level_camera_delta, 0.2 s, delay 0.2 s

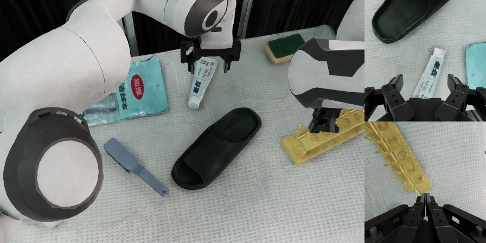R 286 690 379, -2 100 -9, -7 -9 -99, 2. L 66 731 564, 1 100 -4, -100 1 -4, 74. Camera 849, 0 87 49, 100 0 0

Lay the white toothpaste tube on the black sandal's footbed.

R538489514509481500499 L488520519508533499501
